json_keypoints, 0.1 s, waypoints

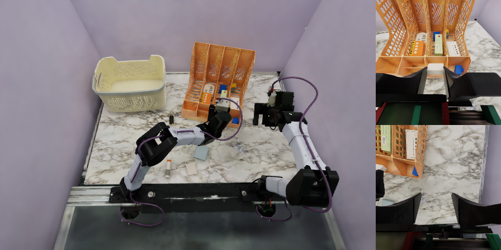R 305 -323 159, 63 -4 -78, -6 -100 0, 85. L 383 -121 122, 94 -24 -25, -24 -97 3, 45. Camera -173 45 944, 50 -1 -86, -1 -100 0
{"right": {"points": [229.2, -318.1, 252.4, 307.6, -270.2, 159.0, 301.7, -375.1, 159.4]}, "left": {"points": [270.7, -92.3, 152.6, 375.1, -153.1, 123.3, 391.1, -89.7, 121.6]}}

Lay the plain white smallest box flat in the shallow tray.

{"right": {"points": [229.3, -319.4, 251.9, 307.4, -270.2, 158.6, 302.3, -376.3, 158.8]}, "left": {"points": [289.7, -96.6, 132.3, 393.9, -153.8, 98.6, 408.8, -96.5, 99.3]}}
